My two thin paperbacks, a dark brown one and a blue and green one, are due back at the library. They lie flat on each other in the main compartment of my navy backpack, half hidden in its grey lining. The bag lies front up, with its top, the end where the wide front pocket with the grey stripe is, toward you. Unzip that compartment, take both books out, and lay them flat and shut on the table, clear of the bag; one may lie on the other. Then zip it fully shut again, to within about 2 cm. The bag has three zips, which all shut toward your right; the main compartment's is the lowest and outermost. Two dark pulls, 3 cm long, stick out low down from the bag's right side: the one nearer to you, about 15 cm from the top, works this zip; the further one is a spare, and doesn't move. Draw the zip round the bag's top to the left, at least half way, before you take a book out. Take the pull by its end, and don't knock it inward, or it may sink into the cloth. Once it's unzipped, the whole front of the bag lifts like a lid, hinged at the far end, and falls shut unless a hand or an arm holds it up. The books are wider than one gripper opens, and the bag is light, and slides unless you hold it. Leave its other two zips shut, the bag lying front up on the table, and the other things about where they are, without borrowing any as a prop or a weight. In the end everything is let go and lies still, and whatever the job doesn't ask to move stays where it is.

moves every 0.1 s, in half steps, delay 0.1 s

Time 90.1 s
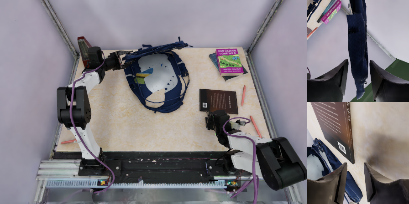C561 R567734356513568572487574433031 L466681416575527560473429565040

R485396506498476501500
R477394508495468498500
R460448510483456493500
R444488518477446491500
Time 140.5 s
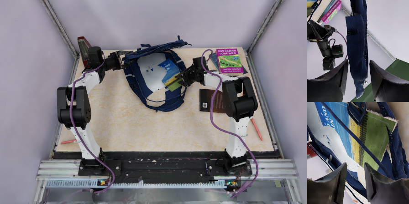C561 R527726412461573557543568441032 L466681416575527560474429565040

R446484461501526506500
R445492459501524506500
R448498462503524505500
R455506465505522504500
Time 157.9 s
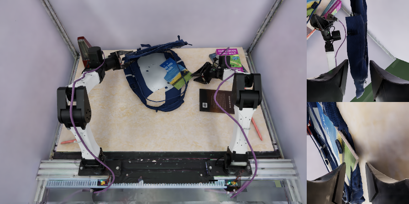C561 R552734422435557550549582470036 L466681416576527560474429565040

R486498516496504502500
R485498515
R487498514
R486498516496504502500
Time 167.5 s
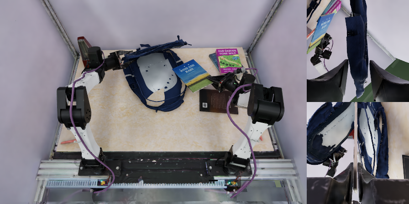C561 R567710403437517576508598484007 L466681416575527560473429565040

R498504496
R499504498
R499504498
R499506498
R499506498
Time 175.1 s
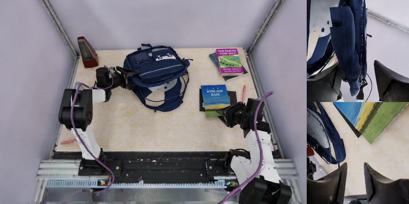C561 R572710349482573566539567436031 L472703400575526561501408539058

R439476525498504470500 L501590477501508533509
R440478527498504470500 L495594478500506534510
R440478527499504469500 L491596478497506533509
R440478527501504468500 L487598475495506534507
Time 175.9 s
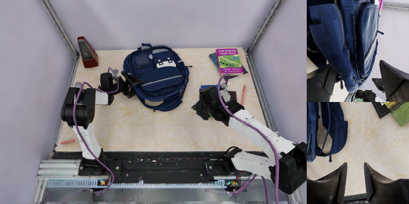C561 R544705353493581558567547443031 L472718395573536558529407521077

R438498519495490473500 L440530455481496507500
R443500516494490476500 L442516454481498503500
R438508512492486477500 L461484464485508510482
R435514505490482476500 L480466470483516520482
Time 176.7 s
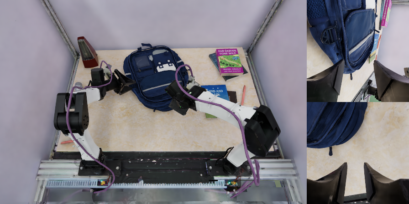C561 R520709357500588548584526452031 L462711395570544556545412513048

R438520498487476475500 L526502480469514523479
R441522495486474473500 L538514491468508517480
R442518497487476475500 L541520501467502510485
R452518491488478477500 L539532509468498508479
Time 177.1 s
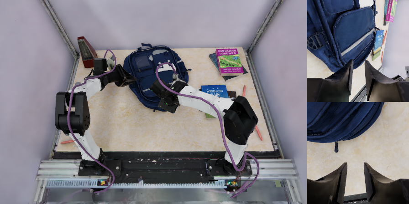C561 R508713359503590543591515461031 L467704399570550551555417507021

R468514485487480480500 L528546506464494505480
R477508487489484483500 L523546501464492505488
R483506489491486487500 L519540501465492502500
R486506487494488488500 L515534499467492501500
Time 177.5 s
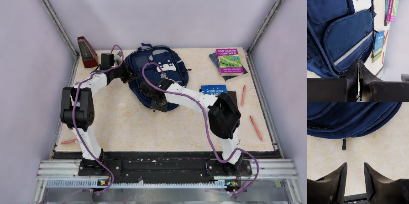C561 R501715360506592539594507468031 L473705404569553549557418507000

R490506485494490488500 L513534495469492501500
R488504486494490489500 L512536489469492501500
R489502488495490491500 L510536488469492501500
R491502487495492491500 L509536491469492501500
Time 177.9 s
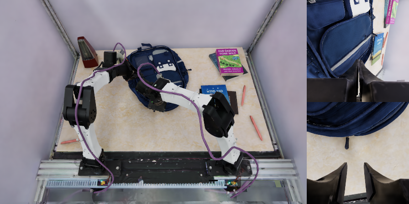C561 R498717359508593537596504471031 L476705406569553549557418507000

R490502489495492491500 L510534493470492502500
R492502489495492491500 L505534488470492502500
R496502488496494493500 L502536483470492502500
R502502487496496493500 L498536479469492501500
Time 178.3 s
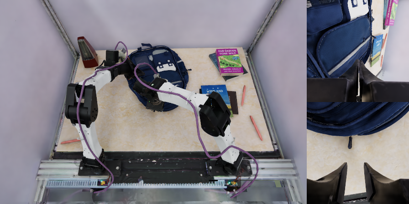C561 R496717360508593536596502473031 L478704408569553549557418507000

R502498487497496495500 L495536478469492501500
R502498490498496496500 L495536478470492502500
R502498490 L495538478470492502500
R500498491 L495536478471494501500
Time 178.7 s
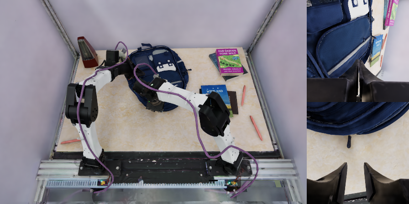C561 R496717359509593535597500474031 L478705408569554549557418510000

R501498493 L498528479476496501500
L497518481483498502500
L498508488489500501500
L500502491
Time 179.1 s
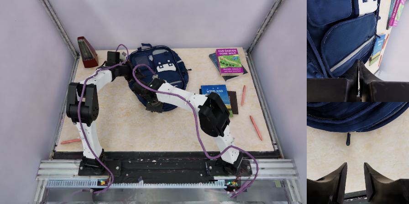C561 R496717358510593534597499475031 L477709407567559545557420519000

L500500496
hold
hold
hold
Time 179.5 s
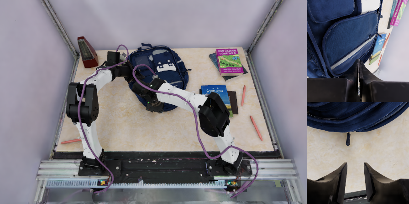C561 R496717358510593534597499475031 L477709405567560543557421522000

hold
R488512504503504501500 L512522514502506499500
R477524508504508500500 L524546528502510499500
R472528508504510500500 L526554532502512499500
R466538509505514502500 L522564520504512500500
R467542510508518503500 L514560509506510499500
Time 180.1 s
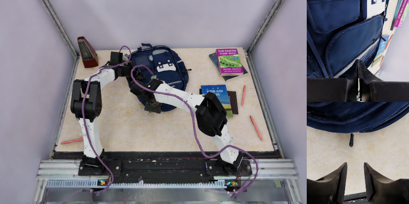C561 R494720358510594534597499474031 L479717409567562540558422523000

R471540517508516503500 L509556509512506496500
R473540521511514503500 L505560506512506496500
R482530521508510503500 L504554500508506498500
R488524520508508503500 L503554496506504499500
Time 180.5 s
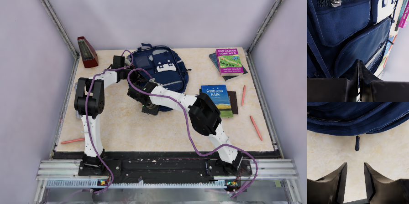C561 R491726358512593534595498470031 L481723410569560541557420519000

R491520518508506503500 L498566492
R494520519508506503500 L495576487
R497522520507506501500 L493582486492500506500
R502524517504506500500 L488586481489498508500
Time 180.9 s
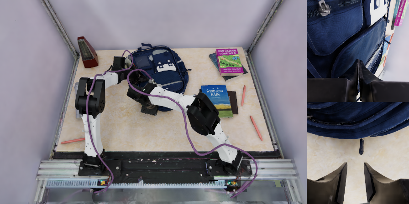C561 R489727360511593535595500469031 L482723412573554543554417512000

R506528515504504498500 L486586478486496512500
R508530516504504498500 L484586477482494514500
R509532518504504498500 L481586476482494514500
R513536516503504496500 L483586475481494515500
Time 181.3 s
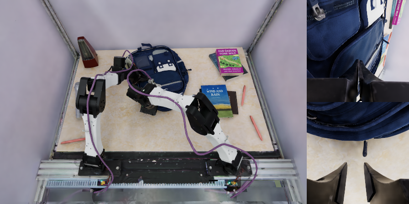C561 R488729360510593536595502469031 L483723413575551543553416509000

R514536513503504496500 L481586476481494515500
R515532512502504495500 L481586476481494515500
R516526510502504495500 L481586476481494515500
R514522509 L483586475481494515500
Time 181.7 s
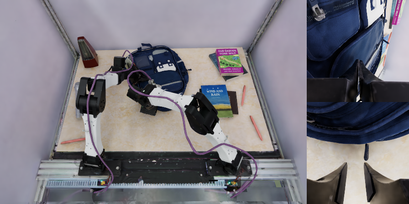C561 R488731361510593536595502469031 L483723413575551543553415509000

R514520509 L481586476481494515500
R514518509 L481586476481494515500
R514518509 L480586474481494515500
R512514505 L480586474481494515500
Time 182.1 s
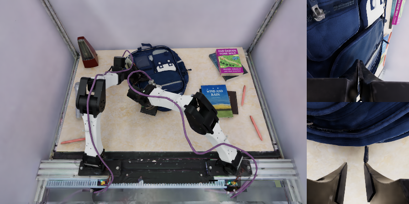C561 R489732362511593536595502468031 L483723413575551543553415509000

R506506503 L480586474481494515500
L480586474481494515500
L480586474481494515500
L480586474481494515500
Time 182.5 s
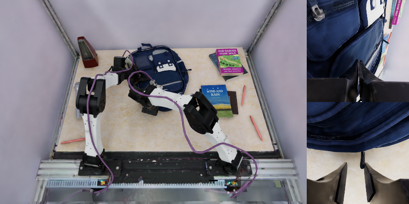C561 R490734362513592536594500467031 L483723413575551543553415509000

L483586475481494515500
R499498498501500502468 L482586473481494515500
R499498498501500502468 L480586474481494515500
R499498498501500502479 L480586474481492515500
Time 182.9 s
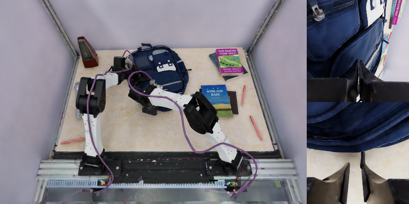C561 R490734363513592537594500467015 L483723413575551543553415509000

R500496500500500500491 L480586474481494515500
R500496500500500500491 L480586474481494515500
R500496500500500500491 L480586474481494515500
L480586474481494515500
L480586474481494515500
L480586474481494515500
L482586473481494515500
L482586473481494515500
L480586474481494515500
L480586474481494515500
L480586474481494515500
L480586474481494515500
R517506502498488501491 L480586474481494515500
R536516504496476500491 L480586474481494515500
R554518504495466498491 L480586474481494515500
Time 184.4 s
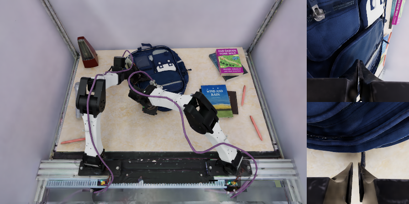C561 R491734362512592537595500469009 L483723413575551543553415509000

R564518501493464499491 L480586474481494515500
R567518503493456499491 L480586474481494515500
R568518505495450498491 L480586474481494515500
R565516509495444498491 L482586473481494515500
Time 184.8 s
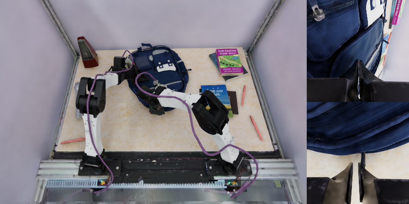C561 R499734363505592538599501484009 L483723413575551543553415509000

R562516511495440498491 L482586473481494515500
R559516514495438498491 L480586474481494515500
R558516517495436498491 L480586474481494515500
R559516523497438499491 L480586474481494515500
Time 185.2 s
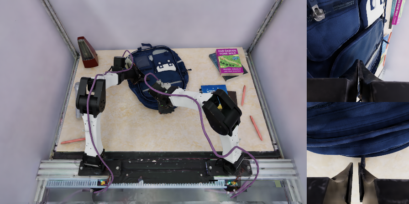C561 R508734364496593537600501509009 L483723413575551543553415509000

R560516528497438499491 L480586474481494515500
R558516533500440500491 L480586474481492515500
R555516537501440502491 L480586474481494515500
R553518540502442504491 L480586474481494515500
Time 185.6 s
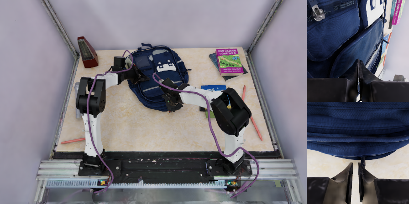C561 R517734367488594532594501534009 L483723413575551543553415509000

R549516547504444503491 L480586474481494515500
R544516549505446504491 L482586473481494515500
R538516552505446504491 L482586473481494515500
R533514555505444506491 L480586474479494516500
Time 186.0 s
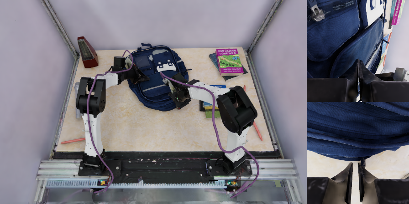C561 R526734372481594528585501553010 L483723413575551543553415508000

R527514556504444507491 L482586473479494516500
R522514559503446505491 L482586473479494516500
R518512561503450505491 L480586474479494516500
R511512560502454508491 L480586474479494516500
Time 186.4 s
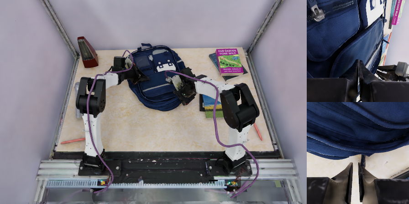C561 R533734378476594523572501570009 L483723413575551543553415508000

R507512562502458508491 L480586474479494516500
R503512562503462510491 L481586472479494516500
R500512561503466510491 L480586474479494516500
R497512558504468512491 L482586473479494516500
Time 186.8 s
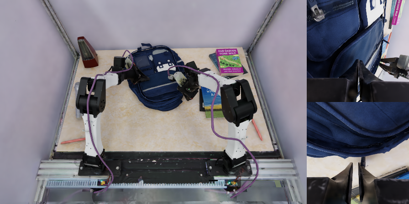C561 R537734385474595519562501579009 L483723413575551543553415508000

R495512559503470510491 L481586472479494516500
R494512557504474512491 L480586474479494516500
R492512558504478512491 L480586474479494516500
R489512557504482512491 L479586473479494516500
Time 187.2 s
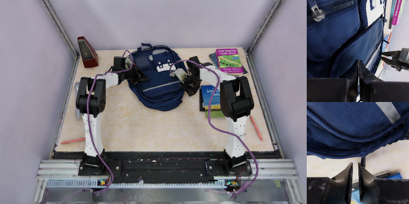C561 R541734392473595516553501585009 L483723413575551543553415508000

R489512557504484512491 L481586472479494516500
R489512557503486514491 L482586473479494516500
R489512557503486514491 L481586472479494516500
R491512557503484514491 L480586474479494516500
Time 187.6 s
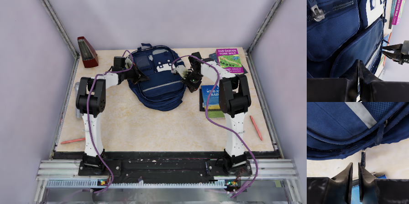C561 R543734398473595514550501587009 L483723413575551543553415508000

R492512554503484514491 L482586473479494516500
R490512550503482514491 L482586473479494516500
R489512548503482514491 L480586474479494516500
R489514548502480512491 L482586473479494516500
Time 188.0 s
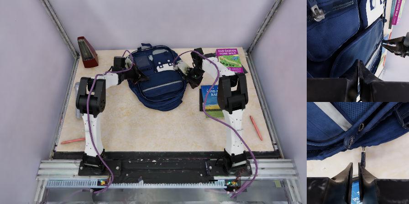C561 R546734405472595513546501589009 L483723413575551543553415508000

R486514548502480512491 L480586474479494516500
R483514536502482512491 L480586474479494516500
R481514533502484512491 L482586473479494516500
R479514529502486512491 L480586474479494516500
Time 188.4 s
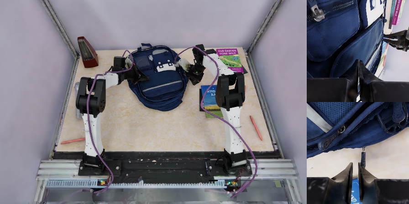C561 R548734411471595512541501591009 L483723413575551543553415508000

R483514532500488513491 L480586474479494516500
R479514525500488513491 L482586473479494516500
R478514523501488515491 L482586473479494516500
R475514522501488515491 L480586474479494516500
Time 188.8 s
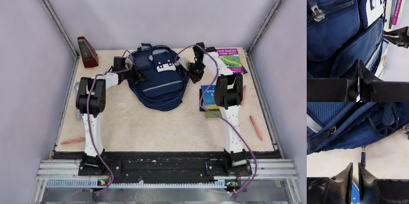C561 R549734414471595511538501592009 L483723413575551543553415508000

R477514525501490515491 L479586473479494516500
R476514528501490515491 L481586472479494516500
R475514522501490515491 L481586472479494516500
R473516514501490515491 L480586474479494516500
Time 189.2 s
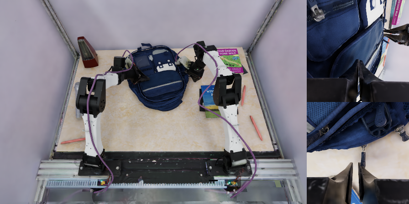C561 R550734416471595510537501593009 L483723413575551543553415508000

R473516509500492513491 L479586473479494516500
R473516509500494513491 L481586472479494516500
R473514509500494513491 L479586473479494516500
R476514510501494515491 L482586473479494516500
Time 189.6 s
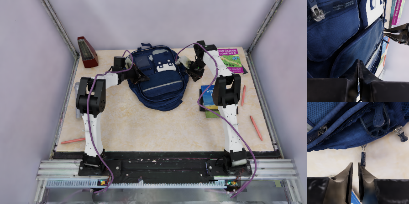C561 R550734417470595510535502594009 L483723413575551543553415508000

R476514510503496514491 L481586472479494516500
R476514510502496512491 L481586472479494516500
R476514510503496510491 L481586472479494516500
R478512509503496510491 L481586472479494516500
